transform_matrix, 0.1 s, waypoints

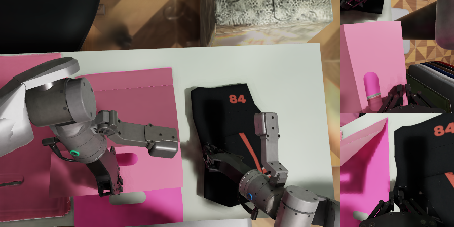R 284 -32 71, 51 51 -69, 10 -84 -54, 9. L 199 147 217, -38 -20 -90, -91 -8 40, 7. Camera 166 52 985, 21 0 -98, 1 -100 0
right matrix: 0.854 0.097 0.511 0.284 -0.209 -0.835 0.508 -0.032 0.476 -0.541 -0.693 0.071; gripper: 0.009
left matrix: 0.152 -0.912 -0.381 0.199 -0.976 -0.077 -0.204 0.147 0.156 0.403 -0.902 0.217; gripper: 0.007

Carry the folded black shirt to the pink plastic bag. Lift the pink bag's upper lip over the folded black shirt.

right matrix: 0.852 0.098 0.514 0.284 -0.232 -0.810 0.538 -0.030 0.469 -0.578 -0.668 0.079; gripper: 0.000
left matrix: 0.150 -0.927 -0.344 0.229 -0.977 -0.084 -0.198 0.147 0.155 0.366 -0.918 0.247; gripper: 0.000
